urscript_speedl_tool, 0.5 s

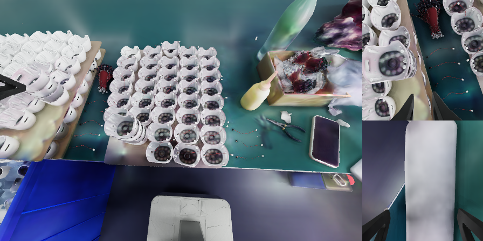R 607 404 41, -29 94 -18, -50 1 86, 76. L -379 223 184, 2 84 54, 94 17 -30, 21. Camera 424, -2 92 40, 100 2 0

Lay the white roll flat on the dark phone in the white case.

speedl(in_tool([-0.007, 0.000, 0.008, 0.00, 0.01, 0.00]), a=5) # right
rq_move(139) # right
speedl(in_tool([0.000, 0.000, 0.000, 0.00, 0.00, 0.00]), a=5) # left
rq_move(194) # left
